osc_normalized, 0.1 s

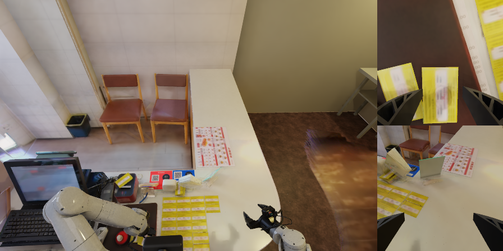R 264 -418 232, 77 30 -56, 37 -93 2, 89. L 232 153 36, 7 -2 -100, -28 -96 0, 62. Camera -72 -67 1217, 70 -3 -72, -3 -100 1

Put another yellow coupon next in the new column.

[0.000, 0.000, 0.000, 0.000, 0.000, 0.000, -0.99, -0.001, 0.002, -0.011, 0.002, 0.004, -0.001, -0.37]
